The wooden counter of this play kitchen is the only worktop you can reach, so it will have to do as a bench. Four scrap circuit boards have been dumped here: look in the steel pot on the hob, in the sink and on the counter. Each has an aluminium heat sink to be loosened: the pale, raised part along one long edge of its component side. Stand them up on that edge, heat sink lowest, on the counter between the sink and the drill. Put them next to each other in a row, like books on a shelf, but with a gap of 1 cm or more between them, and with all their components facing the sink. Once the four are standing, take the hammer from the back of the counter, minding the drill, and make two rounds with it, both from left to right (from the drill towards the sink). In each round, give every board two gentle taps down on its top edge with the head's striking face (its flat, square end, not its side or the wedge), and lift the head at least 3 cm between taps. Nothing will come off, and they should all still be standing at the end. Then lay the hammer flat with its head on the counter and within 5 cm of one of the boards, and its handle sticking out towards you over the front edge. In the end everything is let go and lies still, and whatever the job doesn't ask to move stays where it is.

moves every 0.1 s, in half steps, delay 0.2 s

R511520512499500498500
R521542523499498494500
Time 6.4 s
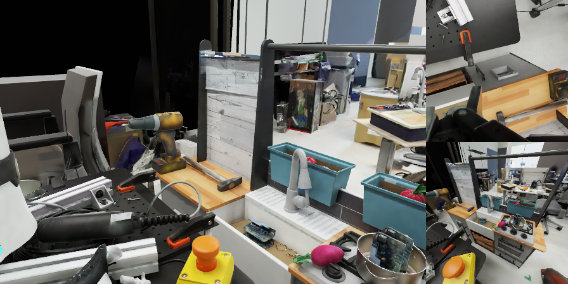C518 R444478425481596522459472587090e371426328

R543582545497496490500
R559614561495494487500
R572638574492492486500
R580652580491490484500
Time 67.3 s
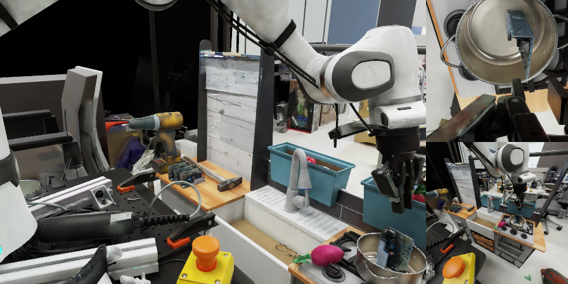C518 R597582384516597483586494551028e478467388

R498496501
R497496499
R496498497
R496498497
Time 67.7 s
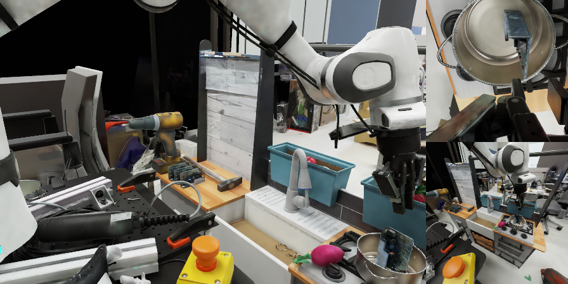C518 R597582385516597483586494551028e479468388

R496498497
R496498497
R496498497
R496498497
R502518495498500501516
R508538493496500502516
R513560491496498502514
R521574489
R526578488
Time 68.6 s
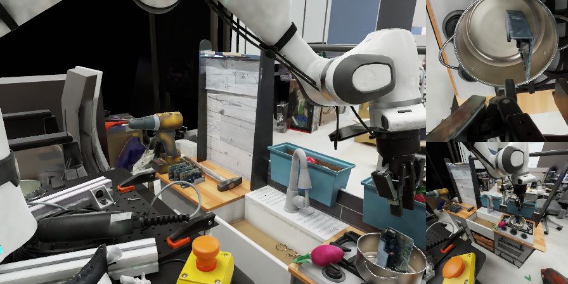C518 R596585384515597483586495551044e480470388

R527576487
R526568490
R527560492
R527540499
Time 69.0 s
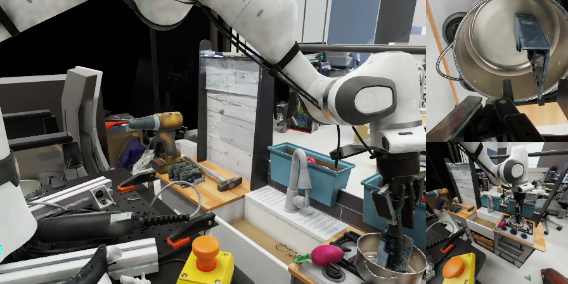C518 R597595381513597482586498551044e482477387

R524524503
R523512505
R520506507
R517506507
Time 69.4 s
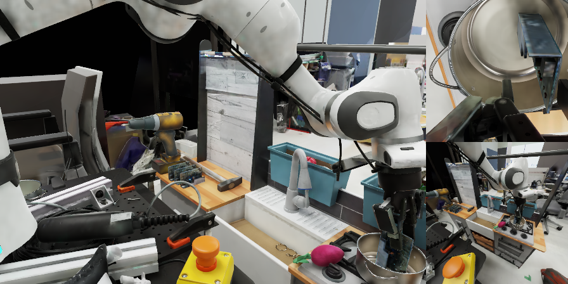C518 R598600380513597481586498551044e483482386

R516508505
R514508504
R510508501
R505506502
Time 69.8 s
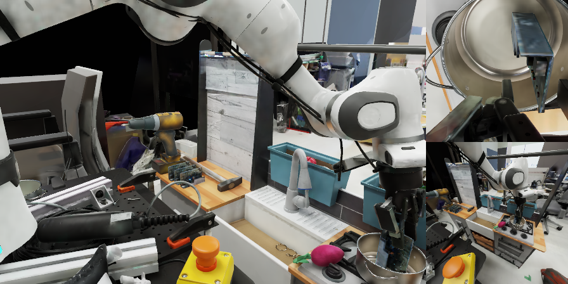C518 R599600381515597482586497551044e483483386

hold
hold
hold
hold
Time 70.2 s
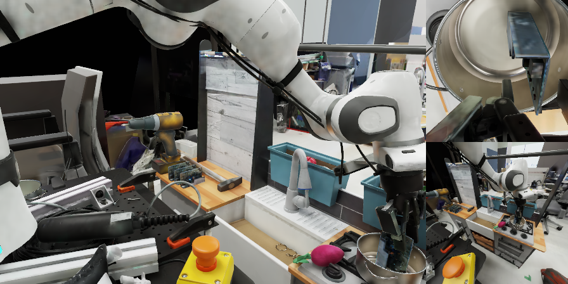C518 R600601381516597482586496551044e484484385

hold
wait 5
R497498499499500503460
R497498499499500503460
R497498499499500503460
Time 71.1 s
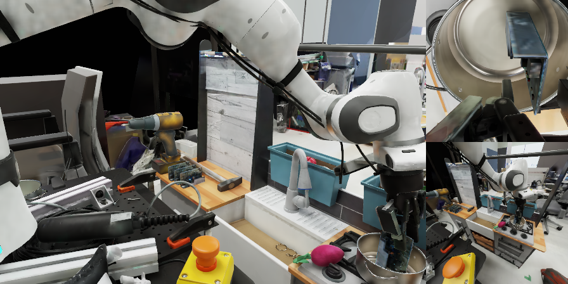C518 R600601381516597482586496551041e484484385

R497498499499500503469
R497498499499500503479
R497498499501500502489
R500498500500500500495
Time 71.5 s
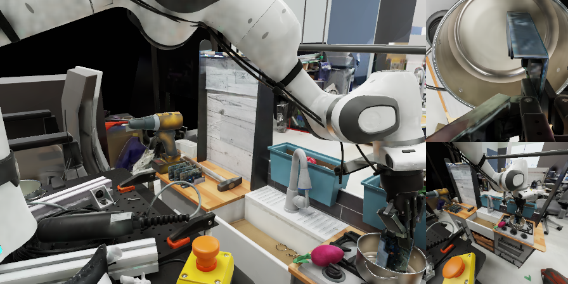C518 R600601381515597482586496551005e484484385

R500498500500500500495
R500498500500500500495
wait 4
R496478497
R493456495
R487422493
R479396491
R468372495
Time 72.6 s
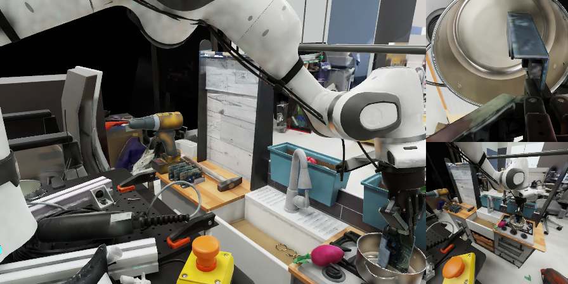C518 R601597381516597482586495551005e483481385

R457360501
R406390524
R360426544
R318464563496498505495
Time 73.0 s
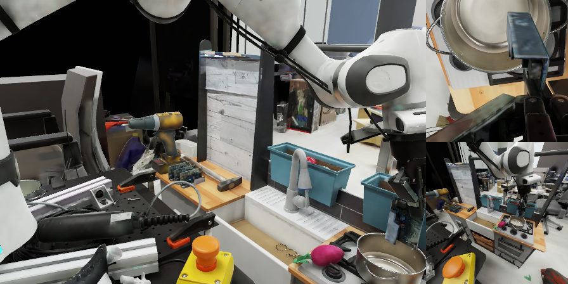C518 R601578381517597483587493550005e479468387

R299482571
R295492575
R299494575
R311498583499502498495
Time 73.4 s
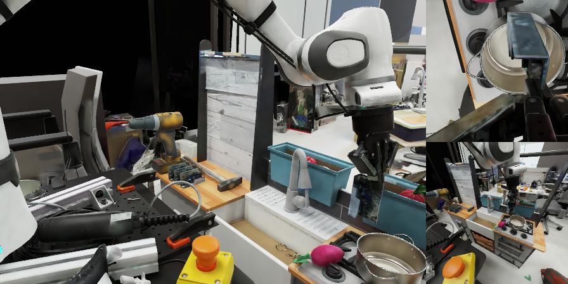C518 R579574394514597482586496550005e467452395

R322502588
R340510599
R354518609
R370524616497502495495
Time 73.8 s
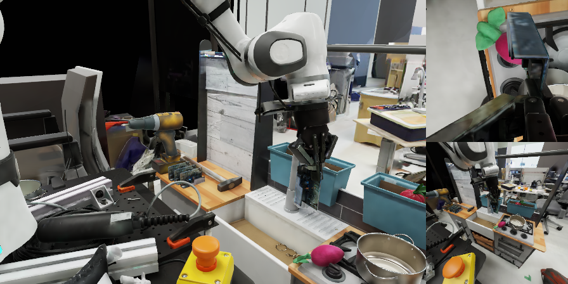C518 R553575410513598482587497549005e453443402

R381530620497502495495
R391532621496502493495
R398538622496502493495
R401544624497500495495
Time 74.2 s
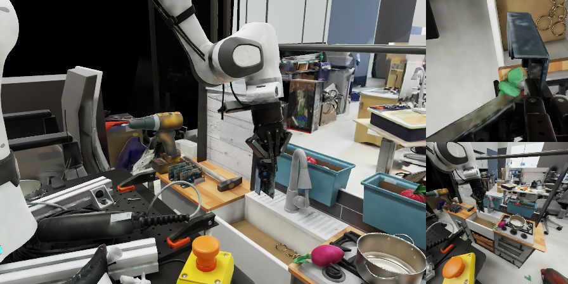C518 R534579432512598482588497548005e442441409

R404548625497500495495
R409550629497502495495
R411550633497502495495
R415560637497504495495
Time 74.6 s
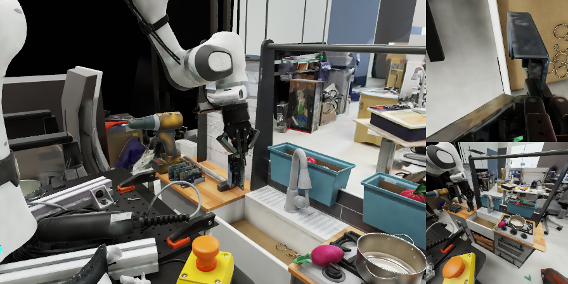C518 R517585452513598483588496548005e434444416

R420570637497504495495
R439588622
R458604607
R484602570
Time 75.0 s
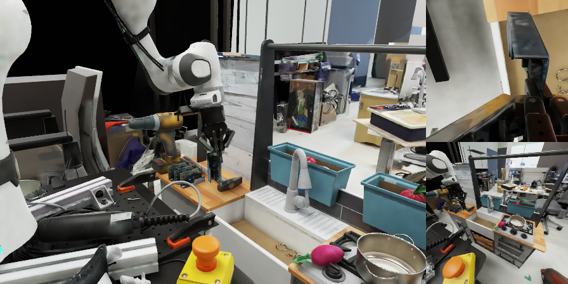C518 R502592473514597482588496547005e428452424

R502596542
R511572519
R513552511
R510534510
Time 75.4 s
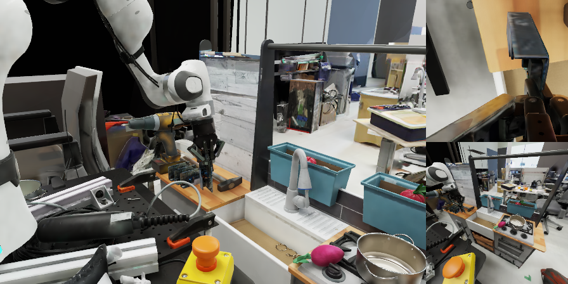C518 R499605481515597481588496547005e427463430

R507526510
R505518509
R502514508
R501512506
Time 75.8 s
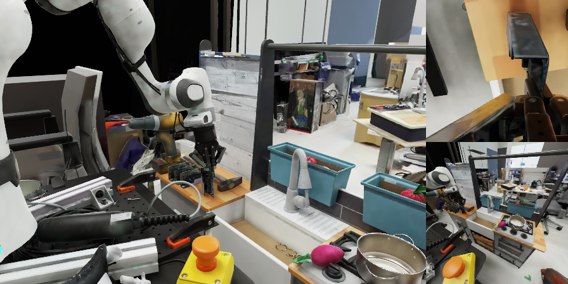C518 R500609481515597480588496547005e428467431

R500512504
R502510504
R504508503
R504506503
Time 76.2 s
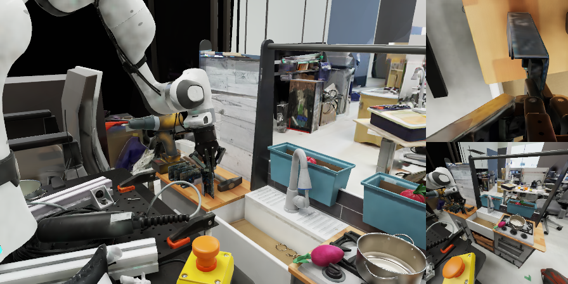C518 R500610482515597480589496546005e428468431

R501506502
R501506502
R500506500
R500506500
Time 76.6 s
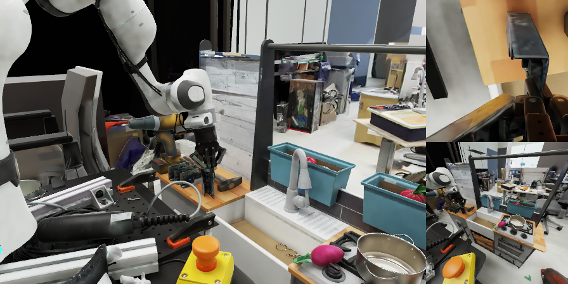C518 R500610482515597481589495546005e428468431

R499506498
R499506498
R499506498
R499506498
R499506498
R499502498500500500533
R500500500500500500533
R500500500507498505532
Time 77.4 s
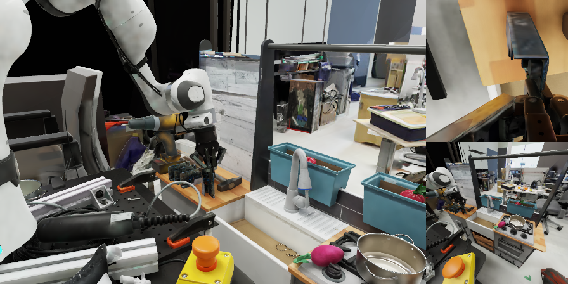C518 R500610482515597481589495546006e429468431

R502494499516498509522
R503488496533498519512
R501480490544496526500
R498472483555494534500
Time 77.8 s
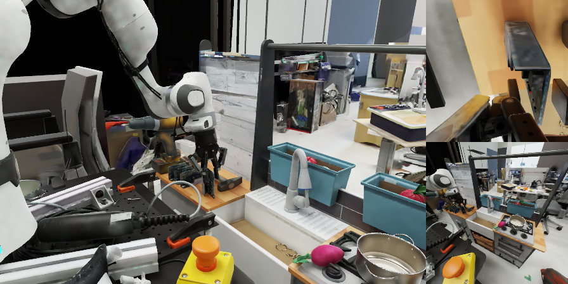C518 R500613484513598489589493545038e434468429

R494462481561494537500
R490456482566492537500
R490458485567490534500
R487464489567490532500
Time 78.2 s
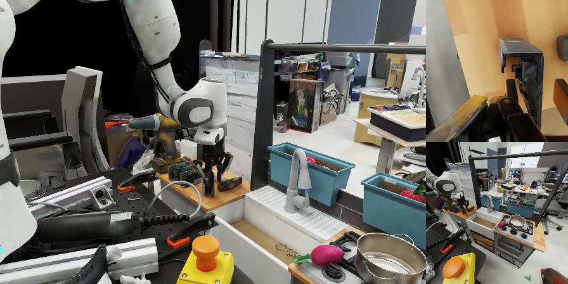C518 R502615484496598520591495542038e453466416

R484476491566488530500
R480492497566488530500
R477508504568490529500
R469518510569490531500
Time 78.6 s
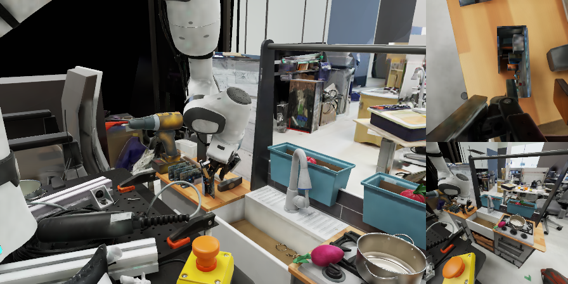C518 R503611482480583552591497541038e477470390

R469522519573490533500
R472522524569490531500
R476522527565492528500
R474518528552492520500
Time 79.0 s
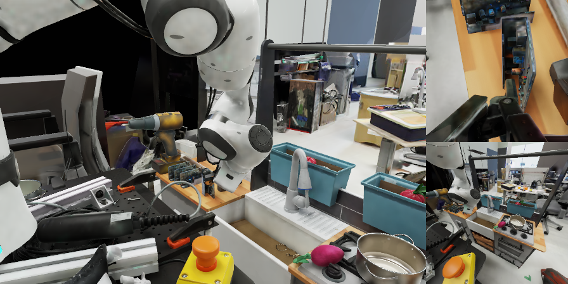C518 R502613481468557575592499540038e488487368

R471514527542490514500e495584496
R468506524526488506500e494546515
R469500522514488501500
R467496515506488499500
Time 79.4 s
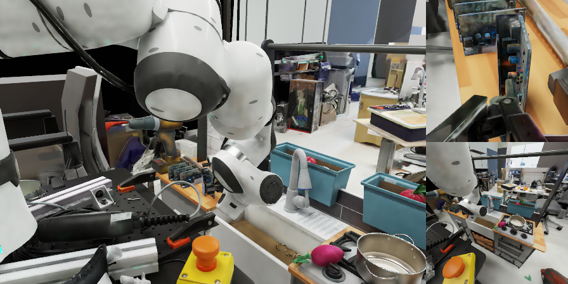C518 R503616482465535587592499538038e489502359

R466494514504486498500
R463494511504486498500
R462496509504486498500
R466500505502488499500
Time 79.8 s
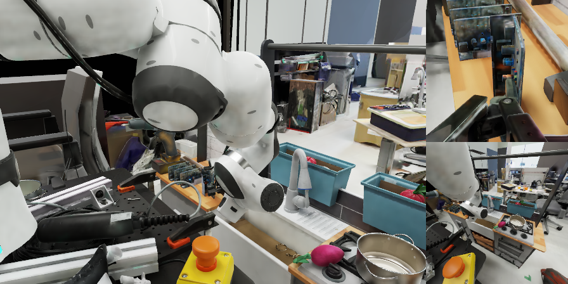C518 R503615484464532588592498539038e489505360

R477502499499492498500
R490502494
R498498492
R502496492
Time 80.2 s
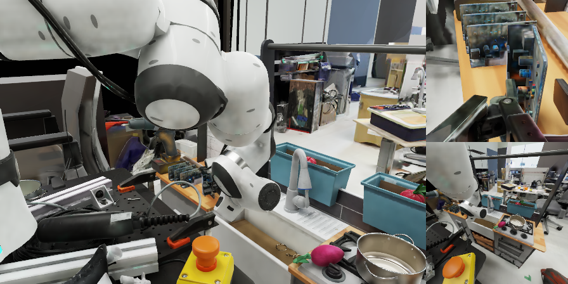C518 R499616485461532586590497543038e489505362

R501496493
R498496496
R495498498
R493500499
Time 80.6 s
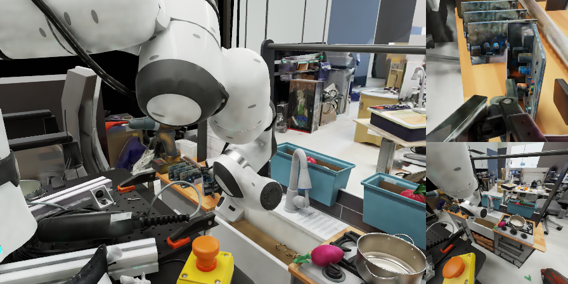C518 R500615484460532586590496543038e489504362

R493500499
R496500500
hold
hold
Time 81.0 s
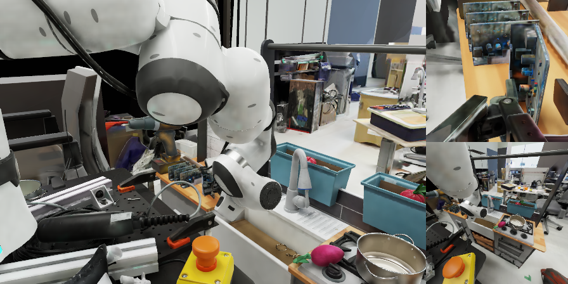C518 R499615485460532586590497543038e489503362

hold
hold
R502500499500500500462
R502502499500500500462
R502502499500500500465
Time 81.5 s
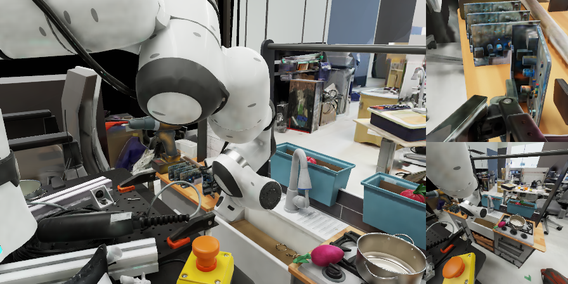C518 R499615485460532586590497543035e489503362

R502502499500500500475
R502502499500500500485
R502502499500500500495
R502502499500500500495
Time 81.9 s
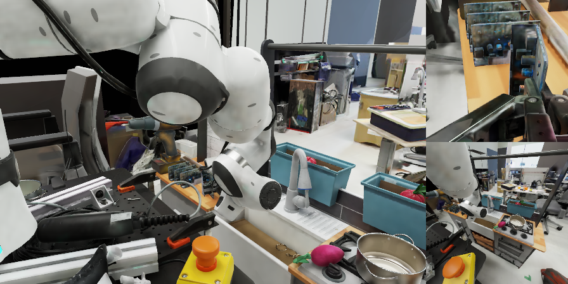C518 R499615484460532586590497543005e489503362

R502502499500500500495
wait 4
R503484496498494492495
R504466495496488484495
R500450496492474468495
R491438500487462455495
R480446509483454443495
R471458514480448438495
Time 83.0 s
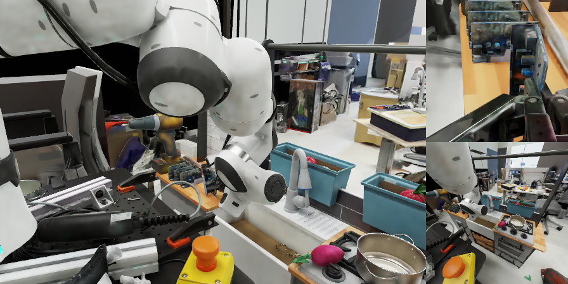C518 R501611483457538582586488550005e489497364

R463476516480444434495
R464486513479442432495
R467492511481444431495e456398599
R471492509481444431495
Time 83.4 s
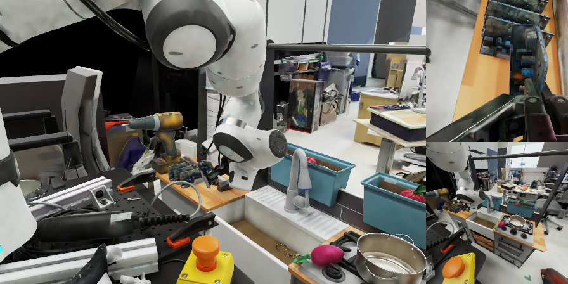C518 R498606487454558567564470571005e487483373

R473492508481444431495
R474490507481444431495
R474492507482444433495
R474494507482444433495
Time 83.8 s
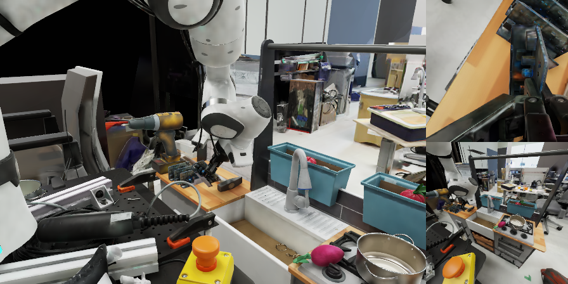C518 R495606490462578549531461587005e480472388

R475500509482442433495
R476502511482444433495
R475506513482444434495
R475508516482446434495
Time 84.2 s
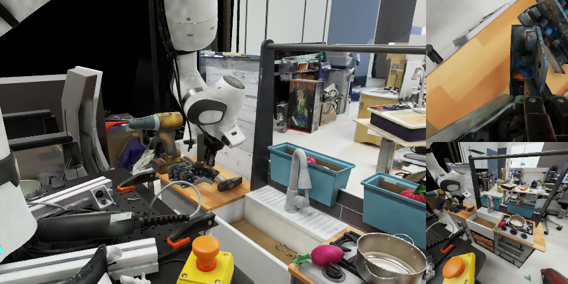C518 R493607492480592533493465593005e468464402

R474510519483448436495
R474512519483448436495
R474514519485452442495
R474516519486456449495
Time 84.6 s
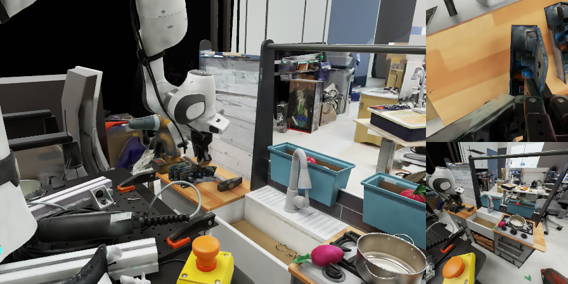C518 R490609495505597522459482589005e451461417

R477530520490468465495
R480546522494478476495
R485558519498488488495
R492564523499492494495
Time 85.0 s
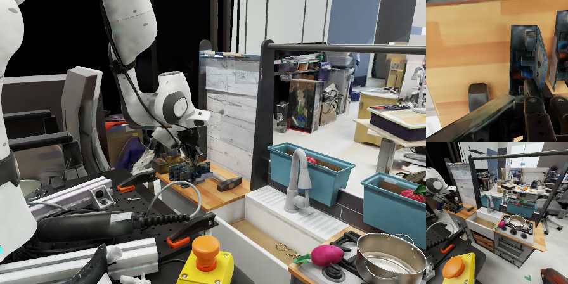C518 R486610498522596518442498582005e435462427

R496558523500494496495
R498548522501494497495
R497540520
R495534516
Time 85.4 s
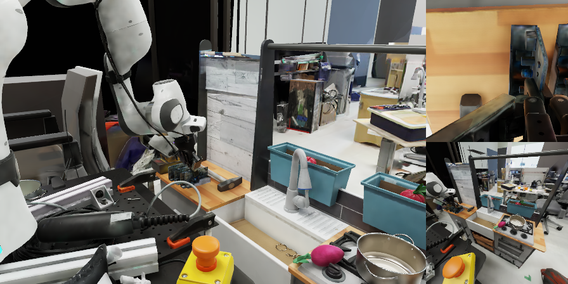C518 R486616499524596518441500581005e432467430

R494528515
R493524513
R493520513
R492518511
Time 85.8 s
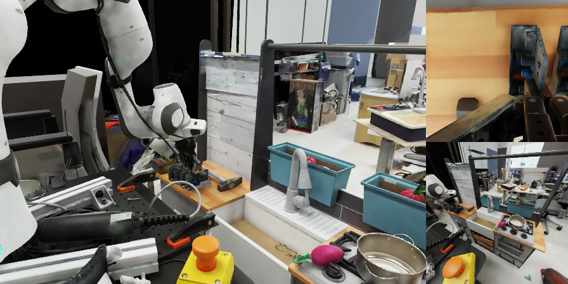C518 R486618499524595518441500580005e432470431

R494518510
R495514507
R496508505
R497502504
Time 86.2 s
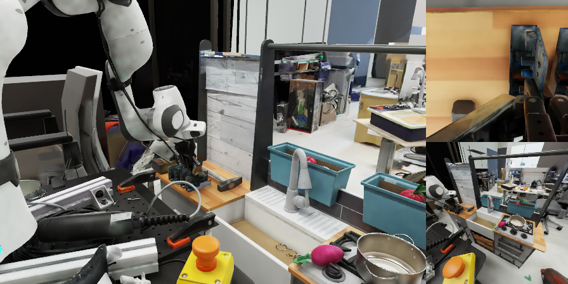C518 R485620500524595518439500580005e432471431

hold
hold
R496498497
hold
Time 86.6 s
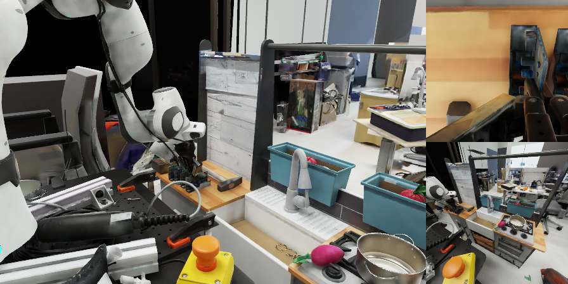C518 R485620501524595519439500579005e432472432

R496498497
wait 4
R499498498500500500523
R500498500500500500523
R500472500500500500522
R502446499500502500512
R509416500501520506500
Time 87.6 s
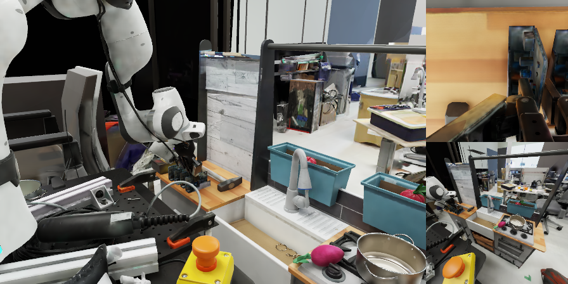C518 R485620502524595519439500579025e432471431

R516394496500536513500
R527408495501564522500
R536430494503584530500
R539458497506596536500
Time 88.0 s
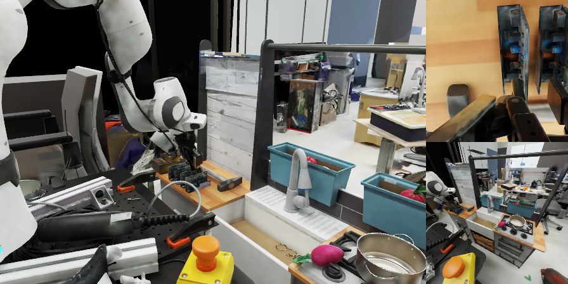C518 R487609504523596518452496587028e432466429

R543478504507602537500
R547498515507604537500
R549510523509604538500
R556528536509606538500
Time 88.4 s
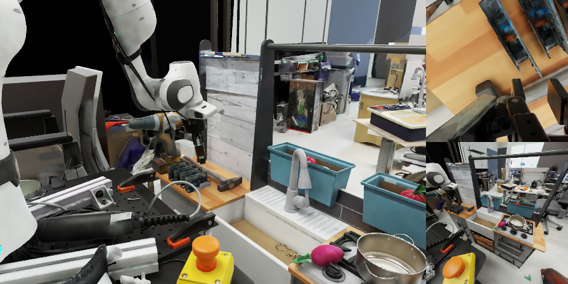C518 R493602503513599511502489599028e435462427

R563546541511606537500
R563556545510600535500
R563562548509594534500
R549556544508576527500
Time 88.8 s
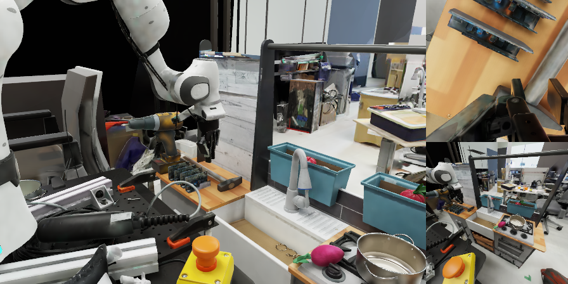C518 R501604506501599511554490583028e440468427

R539546542508558523500
R524532535508536514500
R511520528506520511500
R502512524506510506500
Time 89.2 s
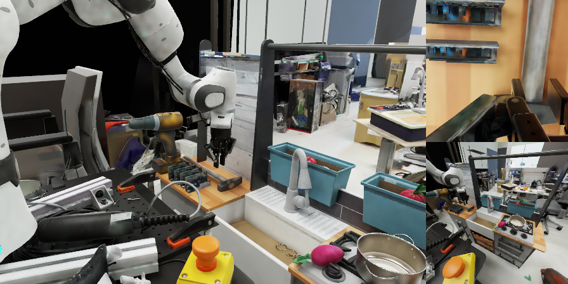C518 R507610509495599514579496561028e445478427

R499508519506506506500
R500506516503504505500
R500506512503504505500
R502506508
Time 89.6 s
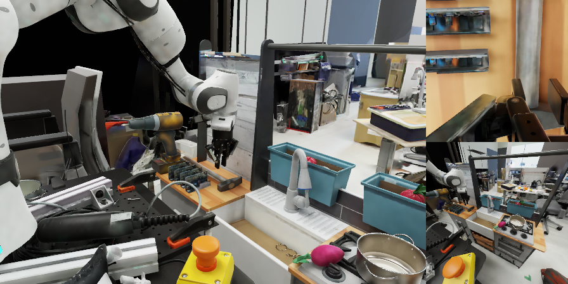C518 R507611510494599515582496558028e446481427

R503506505
R503504501
hold
hold
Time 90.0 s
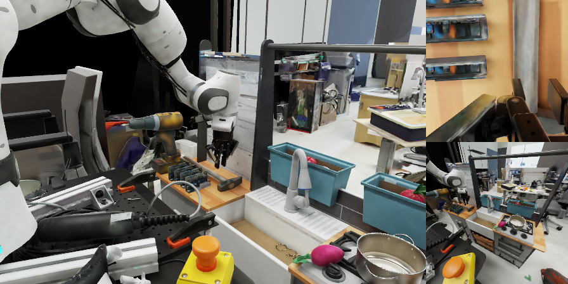C518 R508612512493598516583497556028e447482427

hold
hold
R499520503500498500516
R498542505500498500516
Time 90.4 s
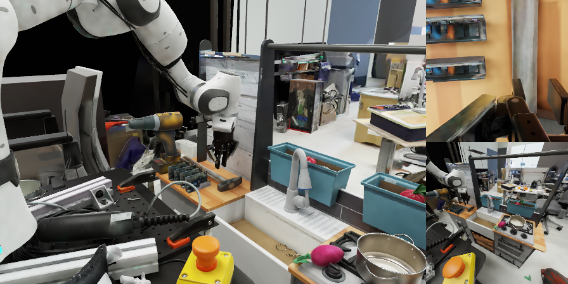C518 R508612512493598516583497556028e447483427

R499560507500498500514
R500570509
R501568511
R501560511
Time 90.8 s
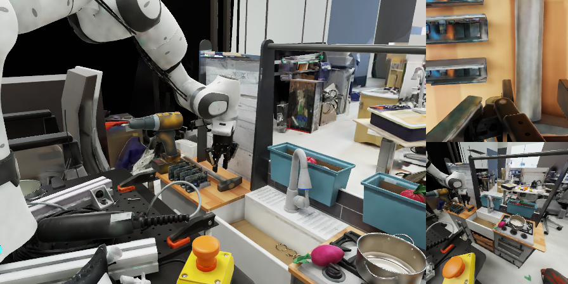C518 R507618512492599515582498557044e447488428

R504548511
R504538511
R506522511
R506512511
